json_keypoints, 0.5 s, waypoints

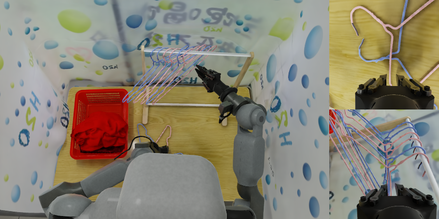R 611 -133 358, 76 62 -21, 35 -10 93, 20. L 349 -16 24, 34 -33 -88, 1 94 -35, 23. Camera 12 -29 1352, 38 2 -93, 5 -100 0
{"right": {"points": [520.9, -207.8, 383.6, 604.6, -131.5, 339.4, 618.3, -135.4, 376.5]}, "left": {"points": [308.7, 23.7, 129.5, 349.7, 4.4, 16.4, 349.2, -35.8, 31.2]}}

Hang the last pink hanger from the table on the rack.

{"right": {"points": [520.9, -207.8, 383.7, 604.5, -131.5, 339.1, 618.5, -135.4, 376.9]}, "left": {"points": [313.9, 16.6, 118.7, 354.9, -5.1, 6.6, 354.5, -38.6, 18.6]}}
